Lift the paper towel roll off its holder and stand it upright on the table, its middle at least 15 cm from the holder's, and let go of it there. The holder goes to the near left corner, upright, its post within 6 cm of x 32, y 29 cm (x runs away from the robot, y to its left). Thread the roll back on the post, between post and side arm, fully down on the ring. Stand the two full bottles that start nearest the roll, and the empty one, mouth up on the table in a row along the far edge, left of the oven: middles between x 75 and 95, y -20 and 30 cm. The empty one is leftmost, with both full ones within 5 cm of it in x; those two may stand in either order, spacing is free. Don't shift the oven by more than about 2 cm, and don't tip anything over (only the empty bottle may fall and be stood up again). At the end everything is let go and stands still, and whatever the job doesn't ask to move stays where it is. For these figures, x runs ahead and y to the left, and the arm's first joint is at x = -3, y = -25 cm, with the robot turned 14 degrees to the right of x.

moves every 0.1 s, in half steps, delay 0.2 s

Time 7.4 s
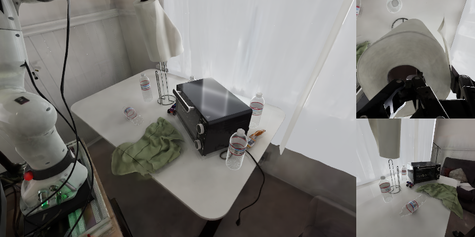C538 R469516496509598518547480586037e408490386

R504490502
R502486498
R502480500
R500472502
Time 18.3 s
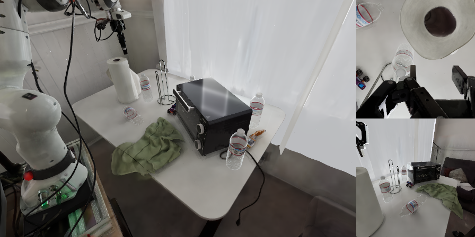C538 R421577514503600500474501597053e399495396

R576494468502544508500
R577496470502544506500
R577496472502546506500
R577498474502546506500
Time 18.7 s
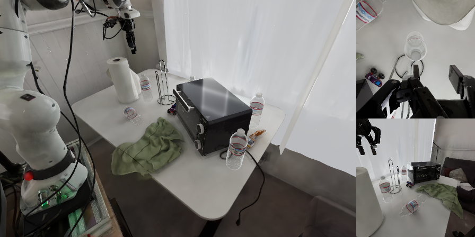C538 R435576509503600500494501600046e402494394

R577498474502544506500
R579498476502544506500
R579500480502544506500
R573502484502542506500
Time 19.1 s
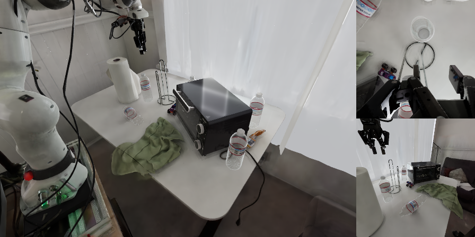C538 R451576504504600499517501599046e405494393

R566502491502538508500
R554504499502534508500
R533504510502524506500
R527508515504518506500
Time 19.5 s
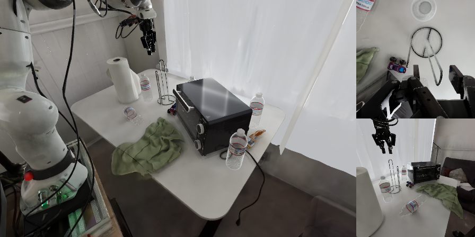C538 R462576498503600498534501594046e408494392

R521510515504516506500
R523510515504516506500
R523508515504514506500
R523508515504514504500
